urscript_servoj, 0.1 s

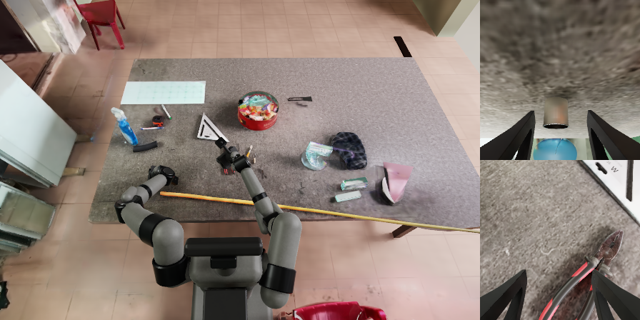R joints -14 -1 -23 -94 -17 55 -36, 585 34 89, 49 50 -71, 72 -70 0, 57. L joints -48 39 -69 -68 -40 36 -68, 481 396 19, 0 55 -84, -100 -1 0, 46. Camera -172 -29 1256, 53 -2 -84, -2 -100 1
servoj([-0.2385, -0.0107, -0.3977, -1.6367, -0.2922, 0.9663, -0.6246]) # right
rq_move(93) # right
servoj([-0.8327, 0.6857, -1.2123, -1.1830, -0.7003, 0.6239, -1.1806]) # left
rq_move(124) # left

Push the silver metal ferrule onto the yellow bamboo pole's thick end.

rq_move(91) # right
servoj([-0.8268, 0.6748, -1.2114, -1.1739, -0.7117, 0.6101, -1.1687]) # left
rq_move(135) # left
